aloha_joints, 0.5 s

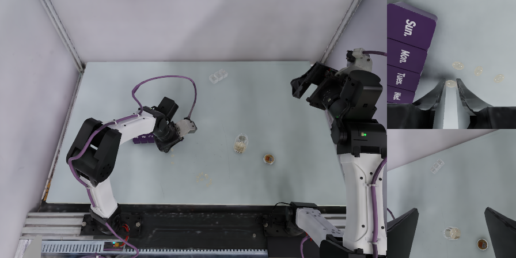R joints -3 57 78 -40 -6 21, 303 -293 382, 95 5 -32, -8 -92 -37, 85. L joints -29 104 64 -36 9 35, 292 134 20, 11 -26 -96, -91 -42 1, 12. Camera -177 14 963, 51 2 -86, 1 -100 -1
[-0.506, 1.823, 1.109, -0.636, 0.164, 0.610, 0.14, -0.055, 0.998, 1.369, -0.702, -0.111, 0.367, 1.00]

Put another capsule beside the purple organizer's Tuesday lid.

[-0.505, 1.823, 1.113, -0.636, 0.164, 0.610, 0.29, -0.055, 0.998, 1.369, -0.702, -0.111, 0.367, 1.00]
